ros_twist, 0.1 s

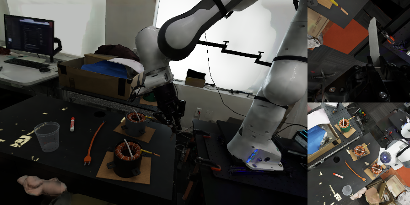R 339 122 266, -49 20 -85, -71 -66 26, 19. Camera 406 577 572, 6 -90 -44, -98 -14 16

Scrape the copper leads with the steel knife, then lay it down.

twist: {linear: {x: 0.000, y: 0.000, z: 0.000}, angular: {x: -0.02, y: 0.00, z: 0.02}}
gripper: {position: 0.000}
